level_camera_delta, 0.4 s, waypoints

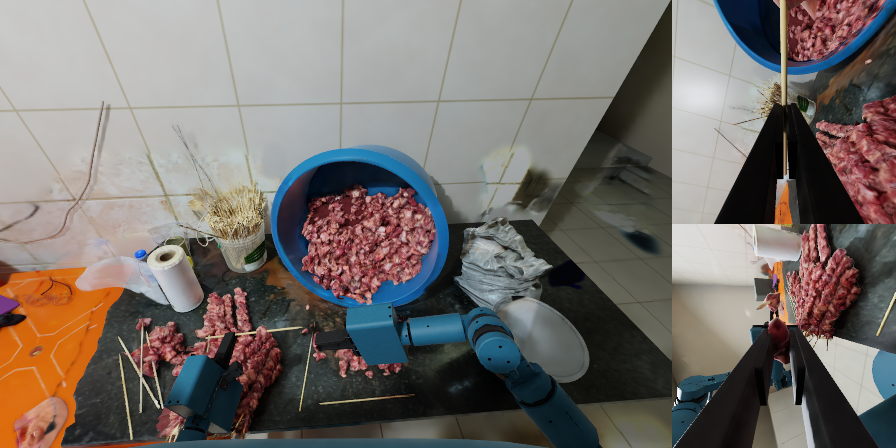R -21 549 300, -94 34 8, 34 94 -3, 13. L -228 599 332, 8 0 100, 34 94 -3, 2. Base. Camera 798, 0 63 77, 100 -1 0

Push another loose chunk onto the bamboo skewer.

R495491510501501500487 L500500500500500500498 B500500500
